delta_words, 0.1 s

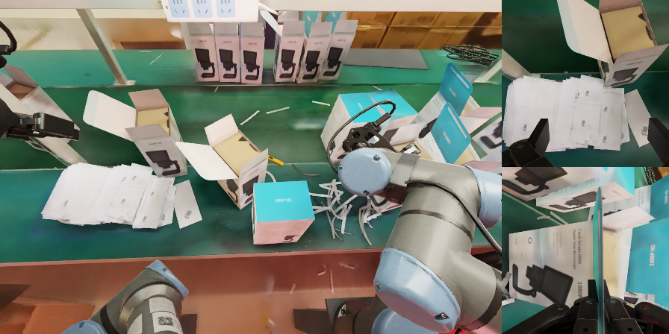R 390 465 319, 67 57 47, 57 -81 17, 3. L -384 336 283, -3 88 48, 100 2 4, 88. Camera 755, 2 84 54, 100 -2 0

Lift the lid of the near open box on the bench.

R left 2 up 2 away 2 tipaway 0 close 3
